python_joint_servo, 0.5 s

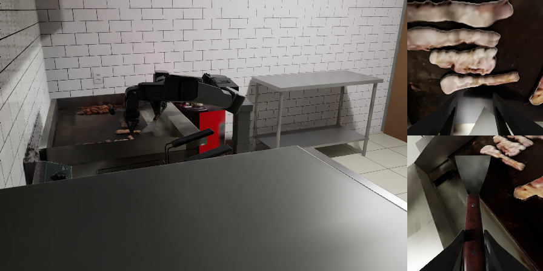R joints -93 19 85 -109 -111 -23 40, 491 127 450, 10 76 -64, 89 -36 -29, 24. L joints 117 -45 -117 85 115 44 -77, 626 321 436, 10 0 -100, 17 -98 2, 45. Torso joints 100. Base. Camera 516 1983 995, -14 -93 -34, -99 14 0
right.servo_j([-1.623, 0.324, 1.481, -1.897, -1.937, -0.395, 0.699])
right.gripper.move(0.024)
left.servo_j([2.038, -0.792, -2.033, 1.478, 2.008, 0.764, -1.342])
left.gripper.move(0.045)
torso.move(0.100)
base.move(0.000, 0.000, 0.000)

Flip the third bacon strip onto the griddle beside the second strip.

right.servo_j([-1.620, 0.309, 1.484, -1.885, -1.937, -0.395, 0.696])
right.gripper.move(0.000)
left.servo_j([2.033, -0.783, -2.039, 1.472, 2.013, 0.777, -1.343])
